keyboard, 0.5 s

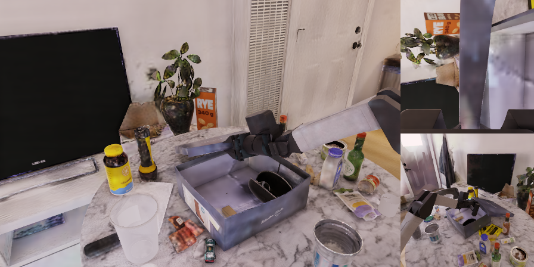R 66 438 771, -35 41 84, 14 91 -39, 22. Camera 586, -2 45 89, 100 4 0

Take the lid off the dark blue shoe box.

> d1 f1 x22
